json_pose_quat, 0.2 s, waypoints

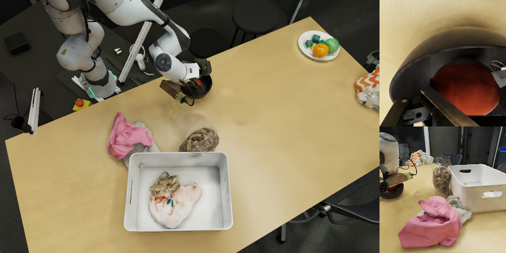R 406 293 52, 4 48 -88, -100 3 -3, 74. Camera 900 -280 1104, -30 33 -90, 74 68 0
{"arm": {"position": [0.406, 0.293, 0.052], "rotation": [0.187, -0.676, 0.694, 0.162], "gripper": 0.074}}

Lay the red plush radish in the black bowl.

{"arm": {"position": [0.406, 0.300, 0.053], "rotation": [0.196, -0.676, 0.691, 0.164], "gripper": 0.087}}
